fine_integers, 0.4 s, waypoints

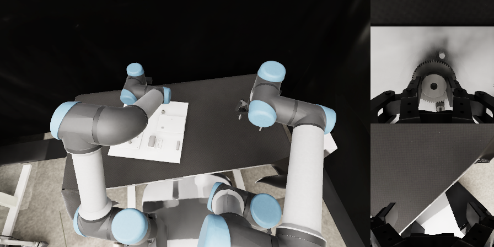R 323 -254 306, -2 0 -100, -68 -73 1, 85. L 652 217 48, 1 1 -100, -23 -97 -1, 31. Camera -118 43 1085, 51 -3 -86, -10 -99 -2
32311,-25440,30643,29159,-11437,-201,8491,65211,21696,4776,-31143,3554,-116,3095

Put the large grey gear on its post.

32308,-25439,30639,29159,-11437,-202,8489,65211,21696,4176,-31162,3556,23,0
